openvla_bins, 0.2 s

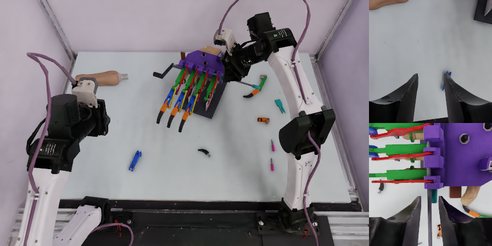R 143 -162 919, -64 15 75, 38 -79 48, 24. L -248 -15 805, 13 -45 89, 99 9 -10, 36. Camera 958, -1 -51 -86

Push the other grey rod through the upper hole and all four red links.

137 130 127 129 128 128 74 128 128 128 128 128 128 106
